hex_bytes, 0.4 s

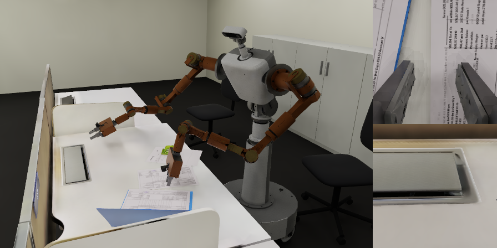R -588 776 1925, -87 40 -30, -33 -1 94, 83. L -87 824 1435, -26 97 -4, -16 0 99, 25. Base. Camera 858, 0 34 94, 100 0 0

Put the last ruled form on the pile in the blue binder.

8008008008008008000007C880E82F80C8027E4B14800800800
